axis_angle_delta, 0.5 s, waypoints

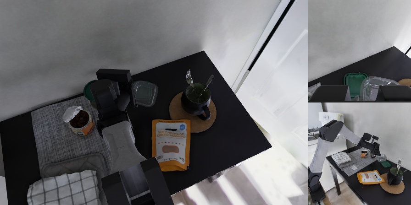R 551 -83 119, 74 -55 -40, -52 -83 17, 10. Camera 152 -6 780, 44 -18 -88, -37 -93 0

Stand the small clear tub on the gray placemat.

position: -5.7 11.4 -4.2; rotation: -0.10 0.18 0.98 27.5; gripper: 0.5
